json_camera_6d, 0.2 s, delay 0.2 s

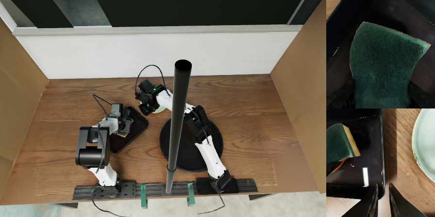R -102 23 1049, -35 42 84, 69 -49 53, 14. L -229 105 1069, 0 18 98, 99 13 -3, 53. Camera 998, 1 -54 -84
{"right": {"position": [-0.102, 0.023, 1.049], "rotation": [-0.630, -0.768, 0.119, 0.694, -0.487, 0.530], "gripper": 0.014}, "left": {"position": [-0.229, 0.105, 1.069], "rotation": [0.132, -0.975, 0.177, 0.991, 0.129, -0.026], "gripper": 0.053}}

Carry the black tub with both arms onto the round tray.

{"right": {"position": [-0.111, 0.020, 1.055], "rotation": [-0.618, -0.777, 0.116, 0.695, -0.471, 0.543], "gripper": 0.014}, "left": {"position": [-0.234, 0.125, 1.076], "rotation": [0.111, -0.967, 0.227, 0.994, 0.113, -0.003], "gripper": 0.040}}
